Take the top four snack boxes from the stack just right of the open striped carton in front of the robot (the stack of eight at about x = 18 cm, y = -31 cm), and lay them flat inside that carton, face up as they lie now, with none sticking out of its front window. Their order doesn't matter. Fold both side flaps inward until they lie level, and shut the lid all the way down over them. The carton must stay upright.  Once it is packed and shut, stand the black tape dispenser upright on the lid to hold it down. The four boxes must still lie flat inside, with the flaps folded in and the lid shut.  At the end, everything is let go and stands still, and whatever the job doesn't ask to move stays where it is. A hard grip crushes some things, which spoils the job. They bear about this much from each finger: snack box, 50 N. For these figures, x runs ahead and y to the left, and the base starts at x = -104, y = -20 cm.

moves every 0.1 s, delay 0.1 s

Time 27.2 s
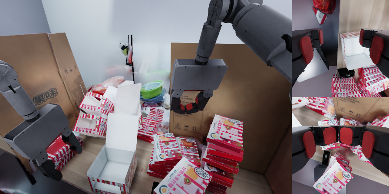C528 R547598394501594535600500496001e570525299 L408642359506598517537482591106e353538294 E500526

B520498501
B521498501
B521498502
B521498502
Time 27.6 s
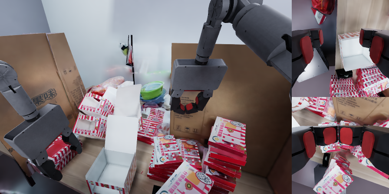C527 R547595395501594535600500496001e570522300 L408639360506598517536482592106e353535295 E500526

B521498502
B521498501
B520498501
B520498501
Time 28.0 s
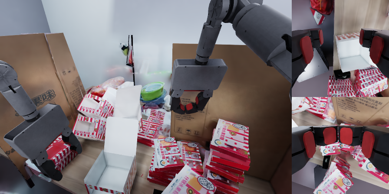C526 R546593394501594535600500496001e568520299 L407637359506598517536482592106e352533294 E500526

B520498502
B520498502
B521498502
B521498502
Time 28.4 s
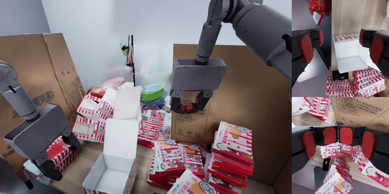C527 R544597394501594535600500496001e567523299 L405641359506598517536482592106e350537294 E500526

B521498502
B521498501
B521498501
B520498501
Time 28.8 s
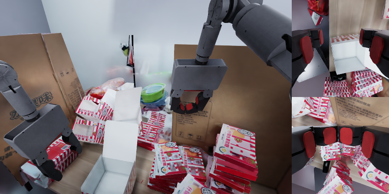C527 R547592394501594535600500497001e570519299 L408636358506598517536482592106e353532292 E500526

B520498501
B520498502
B520498502
B521498502
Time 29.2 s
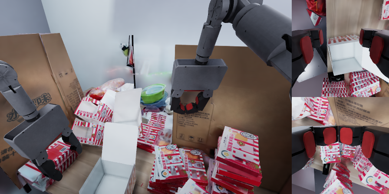C526 R546593394501594535600500497001e569520299 L407637358506598517535482592106e353533292 E500526

B521498502
B521498502
B521498501
B521498501
